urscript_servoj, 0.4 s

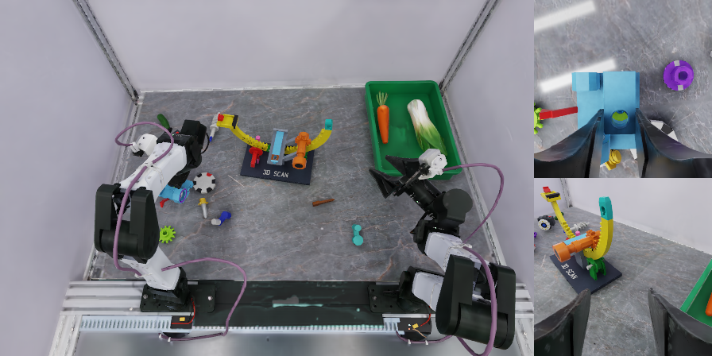R joints -14 65 11 68 -53 12, 295 -235 202, 76 64 14, 65 -76 0, 55. L joints -8 95 67 -54 -44 -78, 320 343 98, 20 66 -72, 95 -30 -1, 28. Camera -149 24 948, 48 4 -88, 1 -100 -4
servoj([-0.2439, 1.1313, 0.1914, 1.1952, -0.9301, 0.2009]) # right
rq_move(82) # right
servoj([-0.1434, 1.6529, 1.1617, -0.9390, -0.7657, -1.3681]) # left
rq_move(167) # left

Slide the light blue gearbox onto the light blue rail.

rq_move(83) # right
servoj([-0.3261, 1.5584, 1.2231, -0.9847, -0.7361, -1.2219]) # left
rq_move(214) # left
